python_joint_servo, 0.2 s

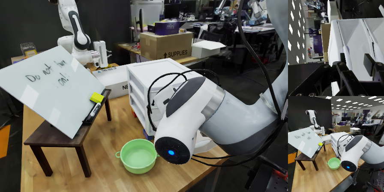R joints 39 10 -4 -140 -77 95 60, 478 27 290, 44 -88 -17, -4 17 -98, 38. Camera 204 510 594, 63 -60 -49, -70 -71 -4
arm.servo_j([0.682, 0.170, -0.067, -2.439, -1.335, 1.656, 1.048])
arm.gripper.move(0.038)

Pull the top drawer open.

arm.servo_j([0.632, 0.200, -0.110, -2.399, -1.405, 1.712, 0.990])
